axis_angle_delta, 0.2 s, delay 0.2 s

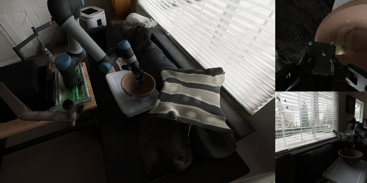R 513 -268 440, 30 -34 -89, -30 85 -43, 33. Camera 202 -972 1180, 24 60 -76, 92 -38 -1

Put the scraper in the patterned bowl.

position: 1.9 4.5 -17.4; rotation: 0.69 0.72 0.00 17.7; gripper: 0.0
